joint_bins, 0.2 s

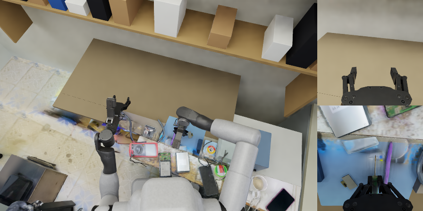R joints 96 24 -122 -83 4 -17 60, 417 -117 39, -6 2 -100, 31 95 0, 12. L joints -11 8 -2 -117 -8 51 -10, 571 217 262, 96 -17 -24, -17 -99 0, 72. Camera 50 26 1245, 43 -1 -90, -3 -100 0

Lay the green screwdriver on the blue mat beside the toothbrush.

125 125 127 133 127 130 126 0 128 128 128 128 128 128 128 255
